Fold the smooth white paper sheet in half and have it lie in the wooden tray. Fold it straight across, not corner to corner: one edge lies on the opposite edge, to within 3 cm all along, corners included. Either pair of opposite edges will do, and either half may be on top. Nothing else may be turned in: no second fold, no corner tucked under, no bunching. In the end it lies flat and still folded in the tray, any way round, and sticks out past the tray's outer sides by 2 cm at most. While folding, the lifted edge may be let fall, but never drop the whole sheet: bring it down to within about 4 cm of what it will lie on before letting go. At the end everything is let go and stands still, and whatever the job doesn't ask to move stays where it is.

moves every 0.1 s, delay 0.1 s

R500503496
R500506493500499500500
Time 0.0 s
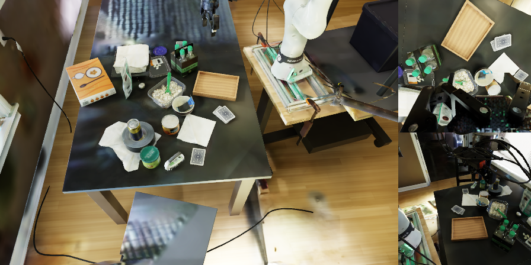C556 R508690516498600491539493408088e626593533

R501514481500496500495
R500520471500494501495
R500531456501490501490
R501539445501487501494
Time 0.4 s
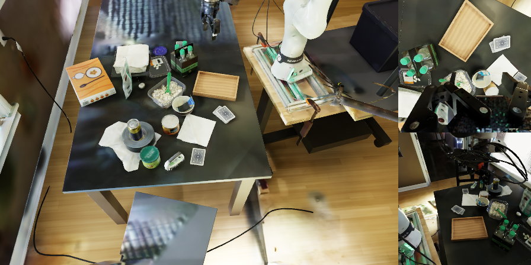C556 R509695510499600492544494410082e623593532

R501548434501482501488
R501554428501479500492
R501557426501475500486
R500558425502473500493
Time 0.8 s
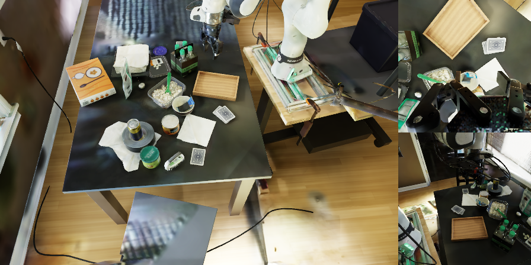C556 R511707493499600494558496419068e616592529

R499559425502471500487
R498558425502471500493
R495557424501471500487
R493557423501472500493
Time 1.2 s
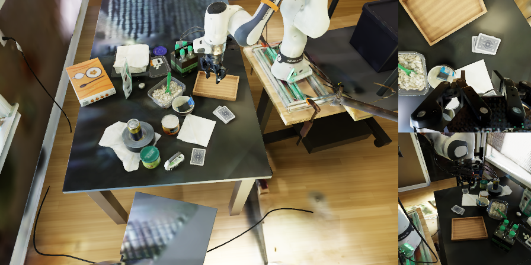C556 R514724471500600497579499439053e601594519

R491554427502475500488
R491552430502478500494
R489544441502482501492
R488538450501486501500
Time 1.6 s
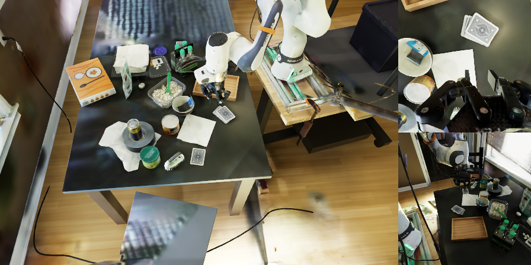C556 R516741447501600499592499461039e586600505

R488527464501490501495
R488518474501493501500
R488508484500495502500
R489502490500497502500
